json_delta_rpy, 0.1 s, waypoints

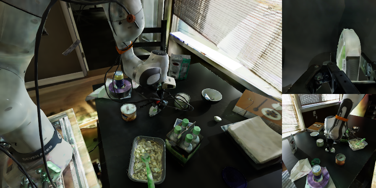R 526 63 31, 1 0 -100, -23 97 0, 44. Camera 156 -401 641, 39 66 -65, 86 -52 -1

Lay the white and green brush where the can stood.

{"arm": {"position": {"x": -2.1, "y": 0.2, "z": -0.1}, "rotation": {"roll": 0.0, "pitch": 0.4, "yaw": -0.2}, "grip": 0.70}}
